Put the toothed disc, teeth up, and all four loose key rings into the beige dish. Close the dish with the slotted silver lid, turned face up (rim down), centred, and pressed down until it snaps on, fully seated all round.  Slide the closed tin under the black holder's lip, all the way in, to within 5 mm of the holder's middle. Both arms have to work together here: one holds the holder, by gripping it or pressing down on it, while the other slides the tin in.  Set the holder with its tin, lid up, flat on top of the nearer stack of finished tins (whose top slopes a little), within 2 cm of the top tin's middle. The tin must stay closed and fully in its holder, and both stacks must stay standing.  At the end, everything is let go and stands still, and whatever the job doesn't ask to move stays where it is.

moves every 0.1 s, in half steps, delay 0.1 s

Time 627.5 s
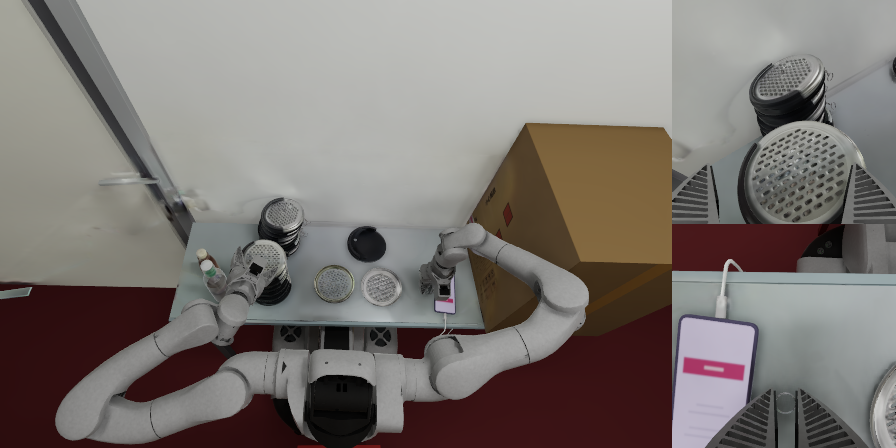C558 R589820373502600499400502501017e631704315 L447770387506562578586536465119e378709269

hold
R497498506e499496504
R489492517501502499500e492486520
R474482536e481472540
R455476556504502496500e469460562
R433476566504502496500e453452579
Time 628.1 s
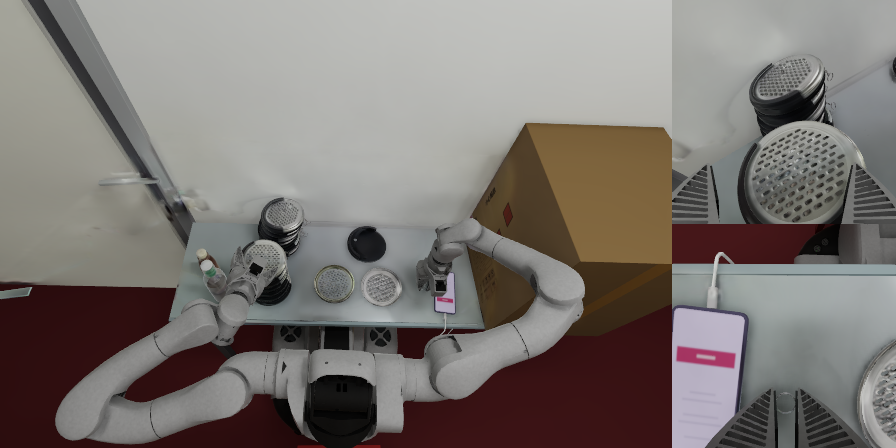C558 R585818377503600499400503503017e629700320 L447770387506562578586536465119e378709269

R411480568504502496500e437450589
R387484567504500496500e421454596
R362494556e404462599
R344506540501498499500e391470595
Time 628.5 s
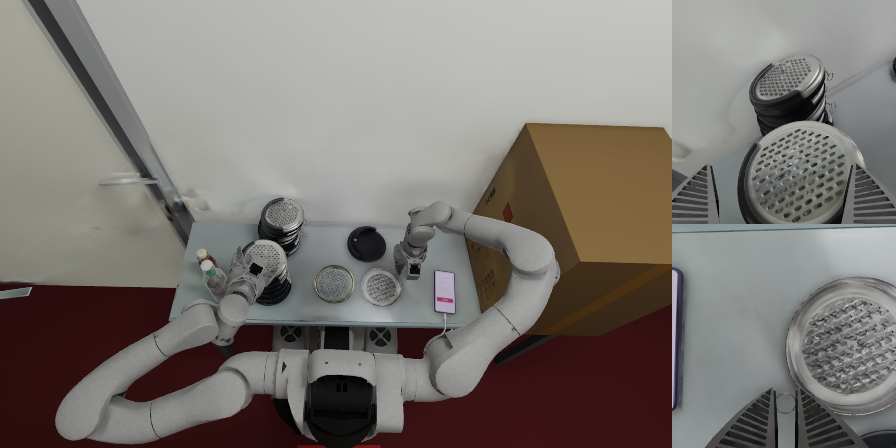C558 R565813390504600501400504505017e616691337 L447770387506562578586536465119e378709269

R332516518503496500500e384480585
R329522498501496501500e380492574
R334528478497496503500e381502561
R349532465496496502500e388510548
